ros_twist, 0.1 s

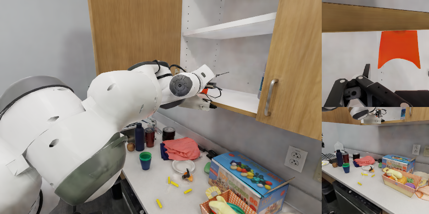R 736 275 573, 73 67 -13, -67 74 1, 88. Camera 248 -382 700, 36 88 -30, 93 -37 0

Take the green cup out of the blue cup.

twist: {linear: {x: -0.066, y: -0.062, z: 0.005}, angular: {x: 0.00, y: 0.00, z: 0.00}}
gripper: {position: 0.088}
